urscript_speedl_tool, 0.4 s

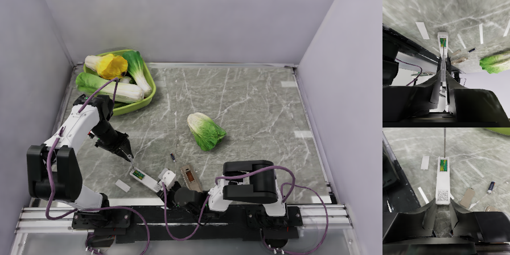R -92 950 294, -79 34 51, 54 0 84, 35. L -203 828 373, 28 94 -20, 54 1 84, 14. Camera 969, 2 86 51, 100 -3 0

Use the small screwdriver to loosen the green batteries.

speedl(in_tool([0.000, 0.000, 0.000, 0.00, 0.00, 0.00]), a=5) # right
rq_move(188) # right
speedl(in_tool([0.005, 0.001, 0.010, 0.00, 0.00, 0.00]), a=5) # left
rq_move(255) # left
